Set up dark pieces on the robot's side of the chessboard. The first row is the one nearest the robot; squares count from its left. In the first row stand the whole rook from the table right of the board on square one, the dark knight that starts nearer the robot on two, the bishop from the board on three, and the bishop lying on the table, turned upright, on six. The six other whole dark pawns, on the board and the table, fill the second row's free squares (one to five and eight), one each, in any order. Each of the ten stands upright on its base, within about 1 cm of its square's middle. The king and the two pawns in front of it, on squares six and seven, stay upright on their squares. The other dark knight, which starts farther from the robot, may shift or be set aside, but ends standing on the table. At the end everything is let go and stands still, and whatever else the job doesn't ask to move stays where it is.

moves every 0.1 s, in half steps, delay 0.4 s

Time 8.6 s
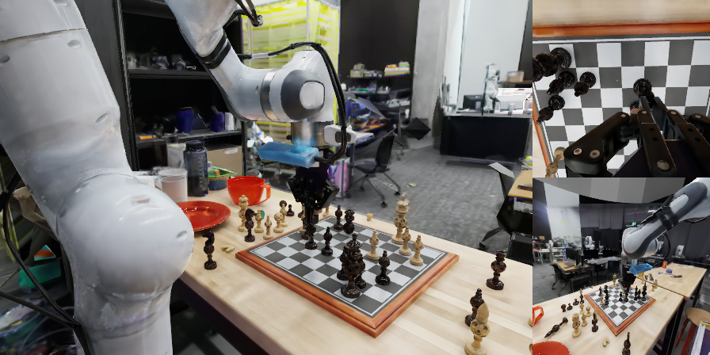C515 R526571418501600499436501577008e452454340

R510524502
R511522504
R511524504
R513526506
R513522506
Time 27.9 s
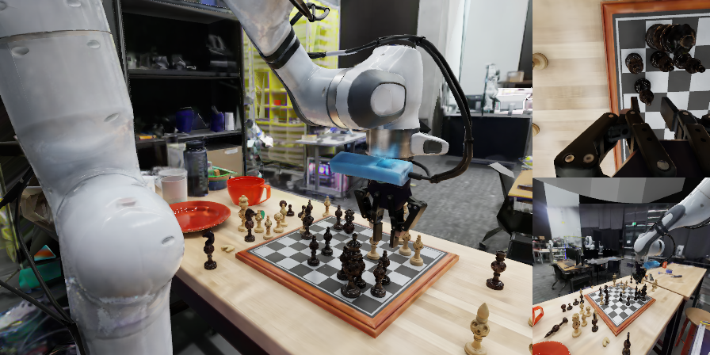C515 R558572396502600500437501578028e464454343

R505496509502494502500
R505494507502494502500
R505494507502494502500
R505494507
R503494507
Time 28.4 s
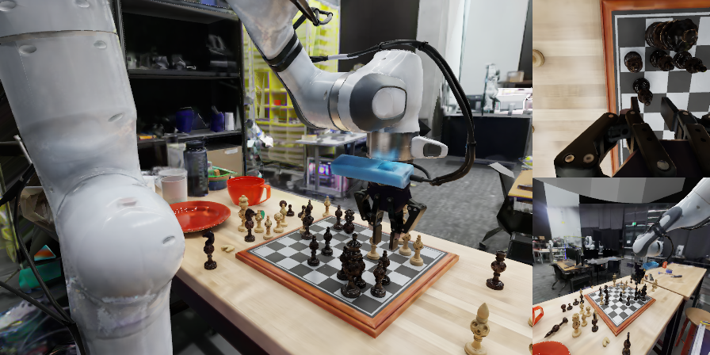C515 R558573396501600499437501577028e465454344

R499496504
R498498502
R496500499
hold
hold
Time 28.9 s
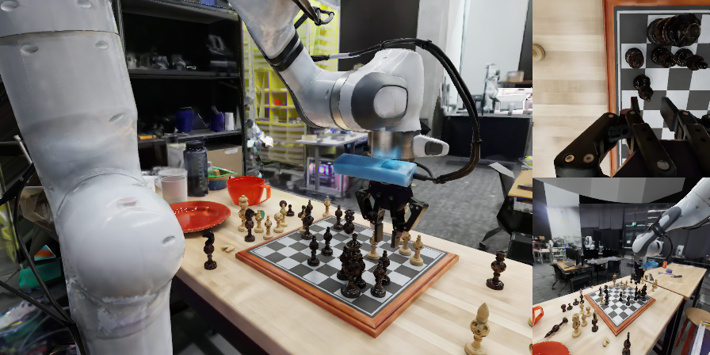C515 R559572397501600500434501576028e465454344

hold
hold
hold
hold
hold
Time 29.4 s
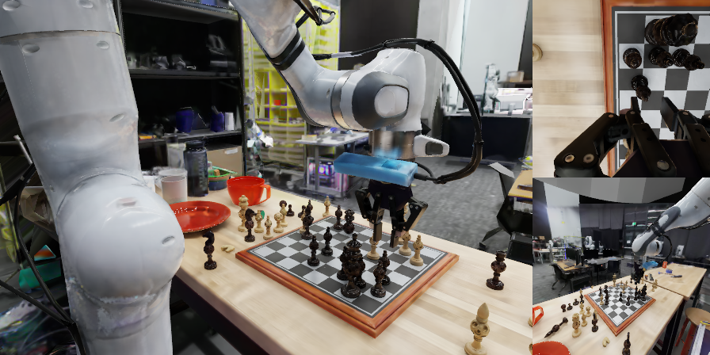C515 R558572397500600500434500576028e466454344

R500508500
R500516500
R500520500
R502524500
R504524501
R504524503
R506520503
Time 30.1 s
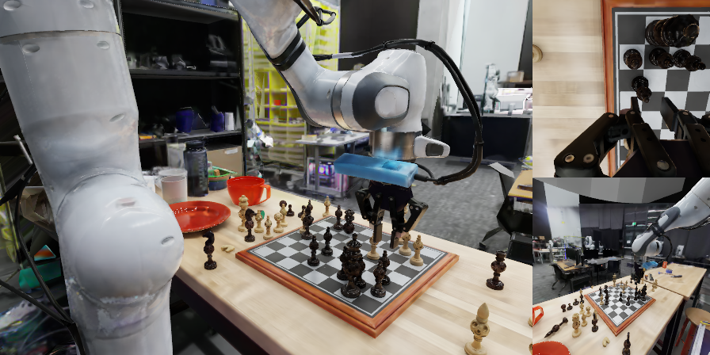C515 R558573397499600500435500576028e466454345

R506520503
R504518503
R504516503503500496489
R502512502503500496489
R502508500503500494491
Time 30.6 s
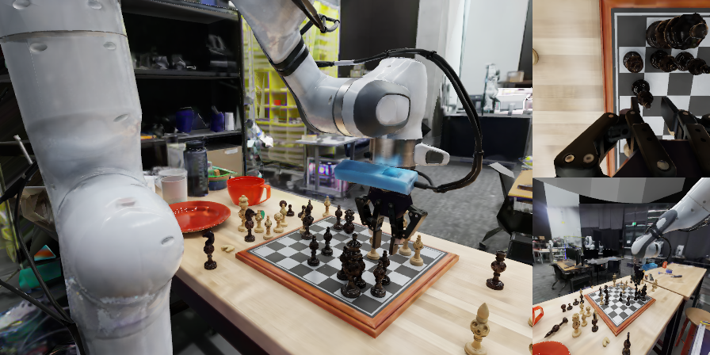C515 R558577397498600499435500576028e468455346

R504506501
R502506500
R502506500
R498506500
R496504497
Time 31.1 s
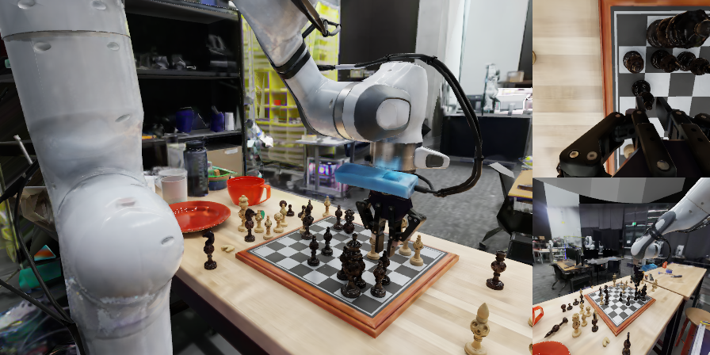C515 R559578397498600499435499576017e469455346

R496502497
hold
R498496500500500500483
R498494500500500500483
R498494500500500500484
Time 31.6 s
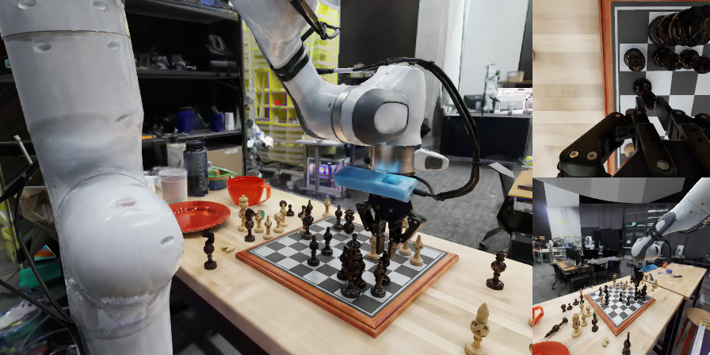C515 R559579397500600500435500576017e469455346

R498496500500500500491
R498498498498500500491
R498500498498500502491
hold
hold
